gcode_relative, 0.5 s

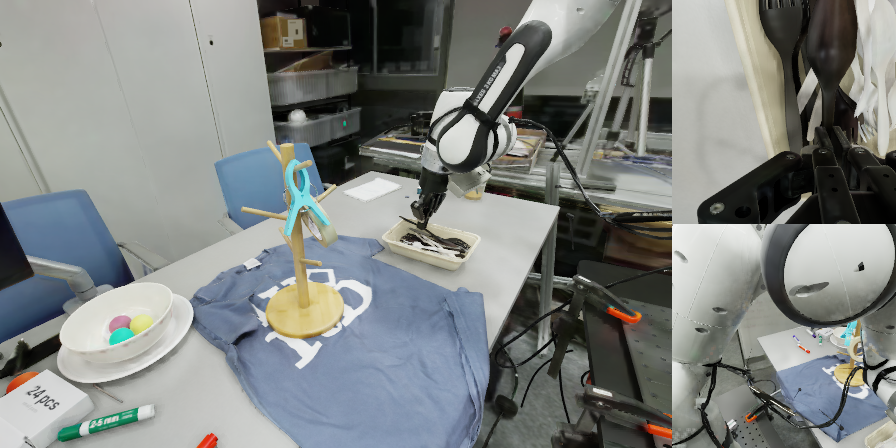R 548 -299 67, 18 -6 -98, 29 96 0, 8. Camera 344 491 470, 46 -77 -45, -87 -50 -4

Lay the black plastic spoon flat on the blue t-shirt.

G91 G1 X17.1 Y50.1 Z42.5 A-0.4 B1.8 C8.9 S0.0
